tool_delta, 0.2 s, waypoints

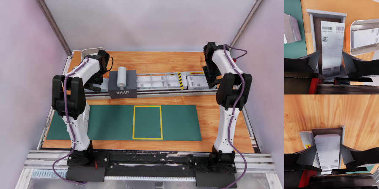R 391 795 556, 45 89 -1, 4 -3 -100, 85. L -289 777 535, -57 80 16, -2 -21 98, 86. Camera 855, -2 86 51, 100 2 0

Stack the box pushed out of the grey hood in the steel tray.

R519500508500483496501 L493504502500500501500
